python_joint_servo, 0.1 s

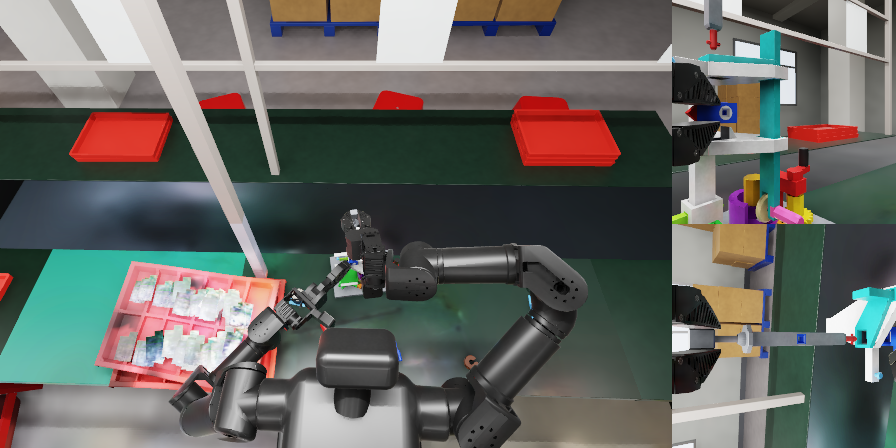R joints -135 -39 108 -131 28 4 75, 479 -3 457, 86 14 -49, -15 99 0, 20. L joints 2 41 -28 -121 -60 -1 -5, 458 20 185, 76 -65 -1, 0 1 -100, 16. Camera -89 12 1319, 53 3 -85, 3 -100 -2
right.servo_j([-2.350, -0.673, 1.883, -2.292, 0.496, 0.077, 1.311])
right.gripper.move(0.020)
left.servo_j([0.027, 0.712, -0.485, -2.114, -1.047, -0.020, -0.095])
left.gripper.move(0.016)

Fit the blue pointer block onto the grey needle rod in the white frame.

right.servo_j([-2.342, -0.675, 1.891, -2.307, 0.509, 0.092, 1.313])
right.gripper.move(0.000)
left.gripper.move(0.000)
